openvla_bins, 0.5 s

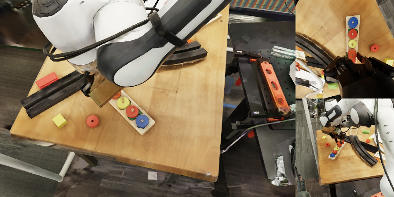R -97 -29 657, 15 36 92, -74 66 -14, 37. Camera 634, 0 -45 -89

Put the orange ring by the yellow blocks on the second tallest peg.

130 136 132 93 130 124 0
